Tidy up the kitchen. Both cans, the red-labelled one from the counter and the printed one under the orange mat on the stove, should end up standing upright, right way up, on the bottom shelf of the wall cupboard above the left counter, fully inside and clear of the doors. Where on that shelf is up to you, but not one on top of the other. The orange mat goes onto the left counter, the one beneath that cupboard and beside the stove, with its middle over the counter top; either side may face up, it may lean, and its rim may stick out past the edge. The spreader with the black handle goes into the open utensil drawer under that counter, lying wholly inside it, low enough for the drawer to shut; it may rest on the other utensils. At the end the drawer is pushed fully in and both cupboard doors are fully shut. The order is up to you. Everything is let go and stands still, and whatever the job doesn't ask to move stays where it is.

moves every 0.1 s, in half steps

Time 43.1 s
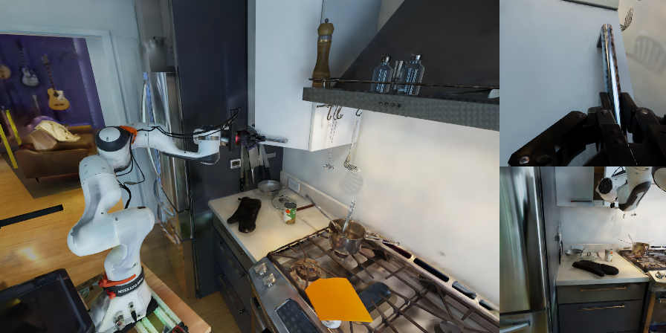C522 R516582553599505509496599485017e362574480

R468502459506496501540
R473502477508496501540
R475502487508494501540
R479496493508494501531
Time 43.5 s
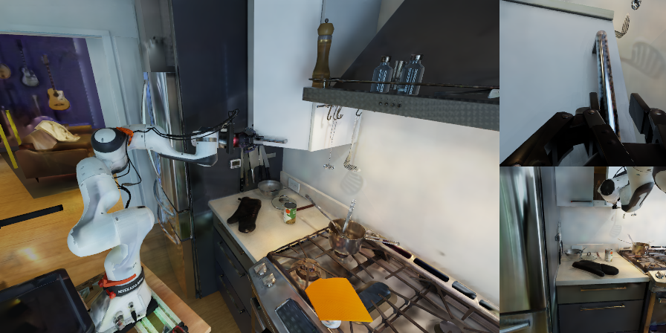C522 R515584550600505508496599485036e358576480

R484492493508494501521
R484490493507492503512
R485492493507494503500
R491496496505496504500
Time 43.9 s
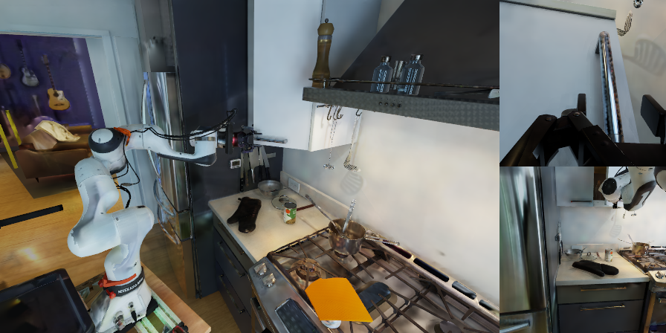C522 R513582549599504510497599487058e357576479

R496502500
R498504504
R501504503
R504502502
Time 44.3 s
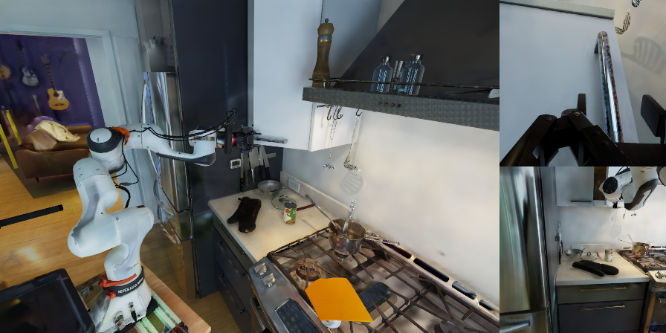C522 R512582548599505510496599489058e356575478

R504502502
R503502503
R475498506
R450492508
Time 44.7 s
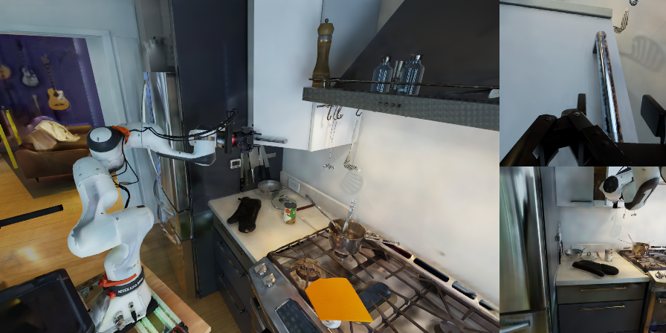C522 R511583549599506511495599489058e356573477

R413486507
R389478499
R391476504498508499500
R403478511499510502500
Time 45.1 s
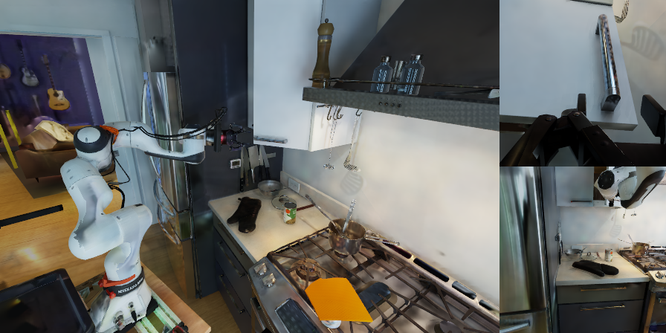C522 R496580553599506513496599490058e348571471

R450484543503518508500
R494488572507524514500
R531490606509528519460
R553486631513530521460
